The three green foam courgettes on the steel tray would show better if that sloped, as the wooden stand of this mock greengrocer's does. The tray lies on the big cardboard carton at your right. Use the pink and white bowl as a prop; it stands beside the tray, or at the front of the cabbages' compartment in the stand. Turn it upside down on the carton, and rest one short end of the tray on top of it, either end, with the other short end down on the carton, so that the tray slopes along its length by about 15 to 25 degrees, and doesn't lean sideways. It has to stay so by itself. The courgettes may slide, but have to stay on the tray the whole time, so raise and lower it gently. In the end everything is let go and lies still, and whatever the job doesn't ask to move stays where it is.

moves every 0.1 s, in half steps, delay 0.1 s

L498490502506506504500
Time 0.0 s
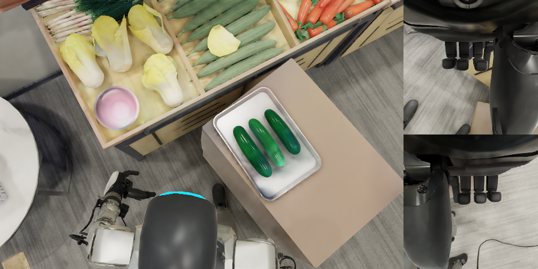C578 R537803209433567531573567512104e540705210 L445793265574562526561456434107e437705226

L496478504514512505500
L495446510531528514487
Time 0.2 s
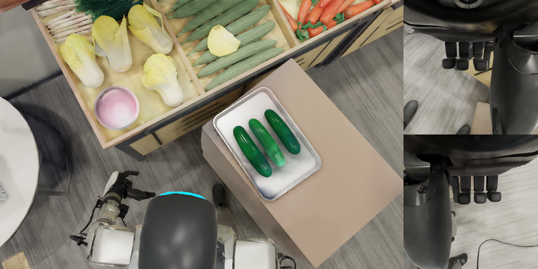C578 R537803209433567531573567512104e540705210 L445792264574563525559458431107e436704224

L496416522546542520487
L505386538556558528484
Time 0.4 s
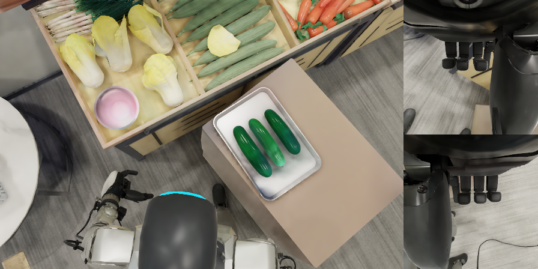C578 R537803209433567531573567512104e540705210 L443786264572565524554469422096e432701219

L496372550559562533491
L486368571557564542487
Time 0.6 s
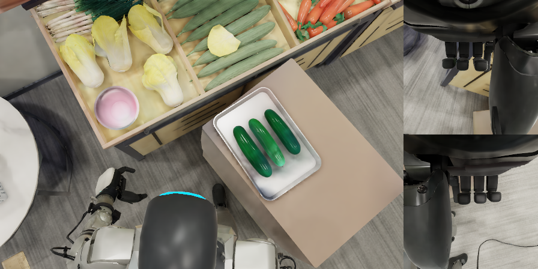C578 R537803209433567531573567512104e540705210 L441777267569569522540488409085e426696215

L477374584554562546491
L464386601548556554487
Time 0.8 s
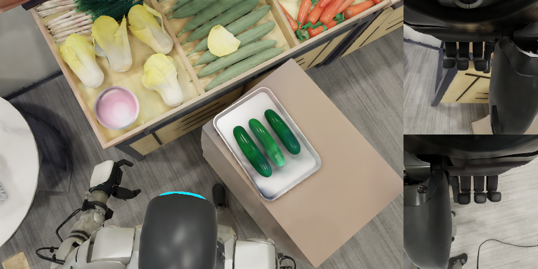C578 R537803209433567531573567512104e540705210 L439766272564574519521506402076e421690215

L451398610545550561490
L442412623541540567500
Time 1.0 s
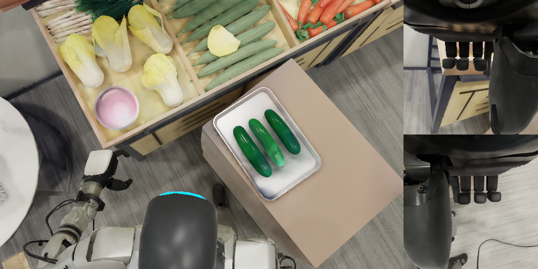C578 R537803209433567531573567512104e540705210 L436758280554582518503520402065e417685218

L434424630540532571500
L427452622534518574500
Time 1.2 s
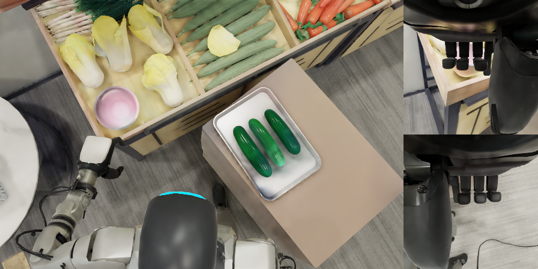C578 R537803209433567531573567512104e540705210 L431753291539589522486529405065e415684222

L424478610526510576500
L442512581517502561500
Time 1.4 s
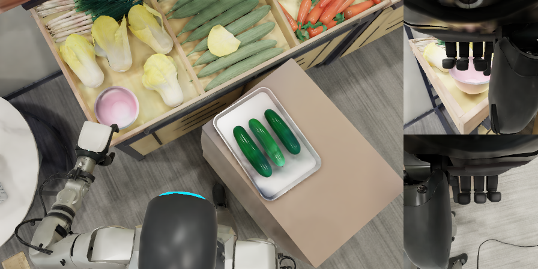C578 R537803209433567531573567512104e540705210 L427751300521594527475532409065e415685226

L456538550508500546500
L472536526504498526500
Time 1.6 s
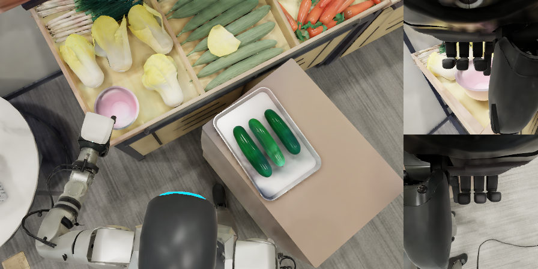C578 R537803209433567531573567512104e540705210 L424755305509595529470530410065e417688230

L478522520505498514500
L483502517506498506500
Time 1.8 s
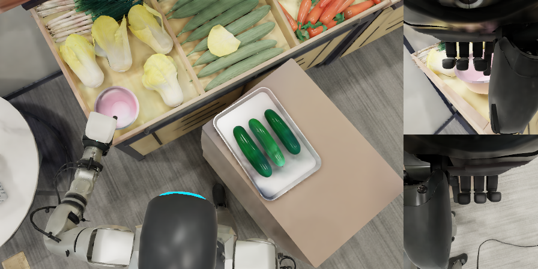C578 R537803209433567531573567512104e540705210 L423759305504596528468528409065e419691231

L487490519506498504500
L500500500500500500500
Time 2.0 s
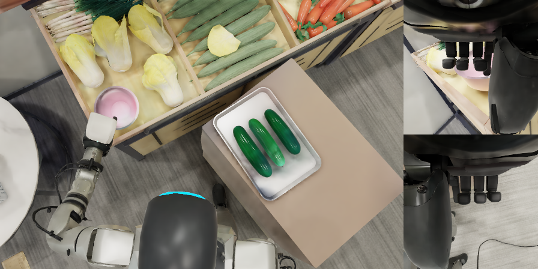C578 R537803209433567531573567512104e540705210 L423759304504596528468528410065e419691232

L500500500500500500500
L504484504
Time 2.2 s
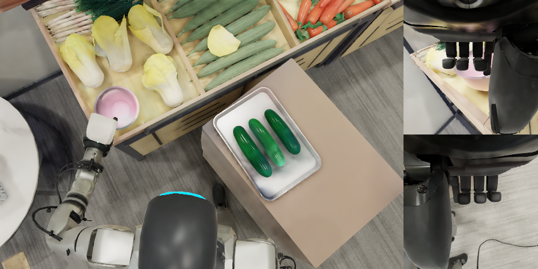C578 R537803209433567531573567512104e540705210 L423759304504596529467528410065e419691231

L500488502
L500486506e496496498
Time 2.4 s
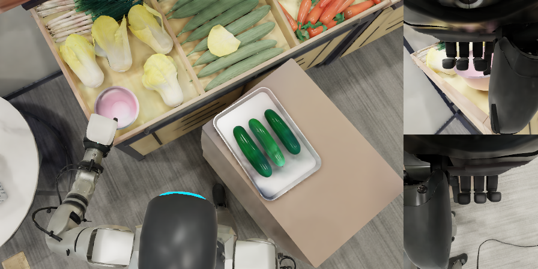C578 R537803209433567531573567512104e540705210 L424760302504596526467526409065e419691231

L495482516506498500500
L493482519506498500500
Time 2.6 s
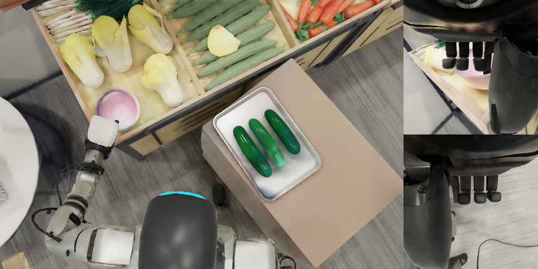C578 R537803209433567531573567512104e540705210 L424760302504596526467526409065e419691231

L491480519506498500500
L493480519506498500500
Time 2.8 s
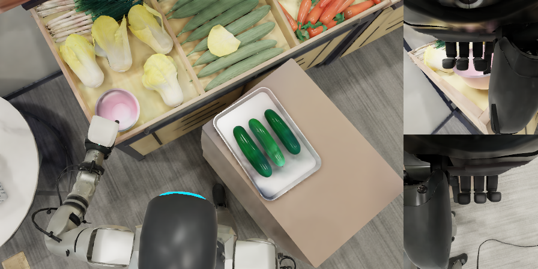C578 R537803209433567531573567512104e540705210 L424760302504596526466526409065e419690231

L493482517506498502500
L495486512
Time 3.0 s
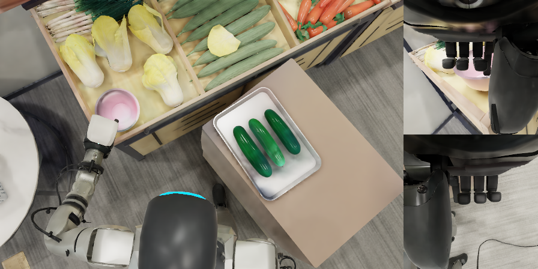C578 R537803209433567531573567512104e540705210 L424759303504596527467527410065e419690231

L495492508
L496496504
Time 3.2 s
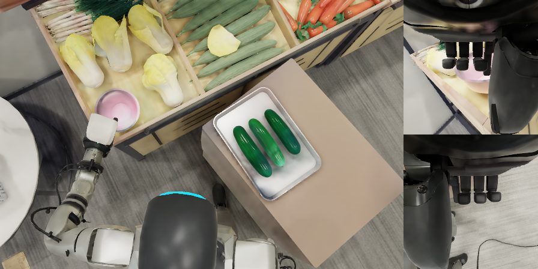C578 R537803209433567531573567512104e540705210 L423758304504596528467528410065e419690231

hold
hold
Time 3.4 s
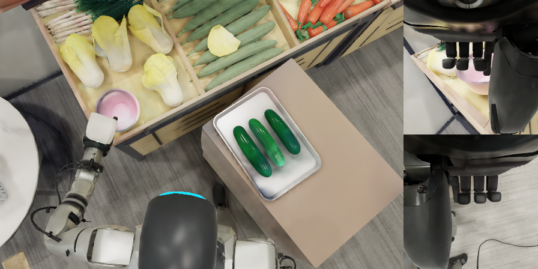C578 R537803209433567531573567512104e540705210 L423758304504596529467528410065e419690231

hold
L496490506500502504495
L495476514502506506495
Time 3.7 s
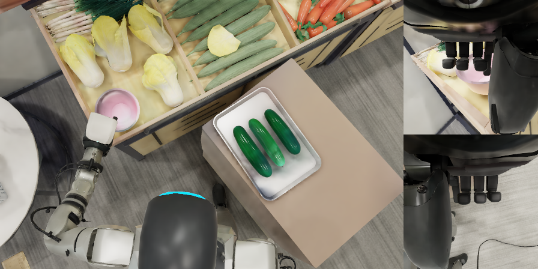C578 R537803209433567531573567512104e540705210 L423758305503596529467528410063e418690231

L498476524505510508493
L498480530507510509500
